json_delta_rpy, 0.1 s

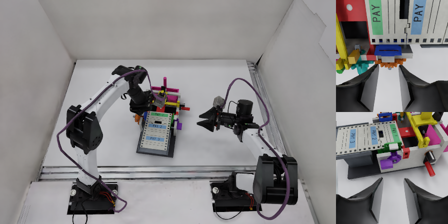R 275 -164 161, 31 93 -18, 95 -32 -1, 32. L 337 102 144, -5 -34 -94, -99 15 0, 34. Camera -170 -14 946, 53 -1 -85, -1 -100 0

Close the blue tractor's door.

{"right": {"grip": 0.35}, "left": {"position": {"x": 0.0, "y": -1.7, "z": -5.5}, "grip": 0.35}}
